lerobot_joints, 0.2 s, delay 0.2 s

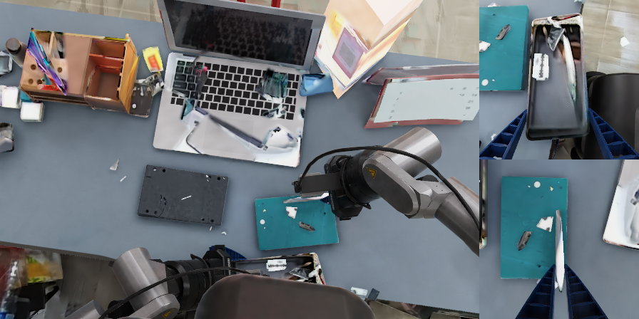R joints -53 -52 67 -86 98 -60 25, 340 -138 52, -10 30 -95, 96 27 -1, 12. L joints 9 32 -45 -123 -152 -56 -55, 146 7 34, 15 -57 -81, -97 -23 -1, 81. Camera 143 12 1163, 22 3 -98, 14 -99 0
{"right_j1.pos": -52.7, "right_j2.pos": -51.6, "right_j3.pos": 67.1, "right_j4.pos": -85.9, "right_j5.pos": 98.0, "right_j6.pos": -60.4, "right_j7.pos": 25.5, "right_grip.pos": 12, "left_j1.pos": 9.5, "left_j2.pos": 31.6, "left_j3.pos": -45.2, "left_j4.pos": -122.6, "left_j5.pos": -151.8, "left_j6.pos": -55.8, "left_j7.pos": -54.7, "left_grip.pos": 80}

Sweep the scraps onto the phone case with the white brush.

{"right_j1.pos": -52.6, "right_j2.pos": -51.6, "right_j3.pos": 67.1, "right_j4.pos": -85.7, "right_j5.pos": 97.9, "right_j6.pos": -60.4, "right_j7.pos": 25.3, "right_grip.pos": 9, "left_j1.pos": 8.5, "left_j2.pos": 29.4, "left_j3.pos": -45.9, "left_j4.pos": -121.5, "left_j5.pos": -153.2, "left_j6.pos": -57.0, "left_j7.pos": -55.4, "left_grip.pos": 40}
